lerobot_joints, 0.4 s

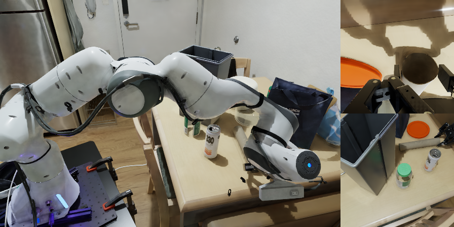R joints -29 57 -10 -73 57 114 -128, 677 -296 28, 36 56 -75, -86 50 -4, 59. Camera 71 -614 683, 45 69 -56, 84 -54 0
{"j1.pos": -28.8, "j2.pos": 56.9, "j3.pos": -9.6, "j4.pos": -73.2, "j5.pos": 56.6, "j6.pos": 113.7, "j7.pos": -127.8, "grip.pos": 67}

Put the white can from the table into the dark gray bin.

{"j1.pos": -28.8, "j2.pos": 55.0, "j3.pos": -10.0, "j4.pos": -74.2, "j5.pos": 56.2, "j6.pos": 112.9, "j7.pos": -127.3, "grip.pos": 80}
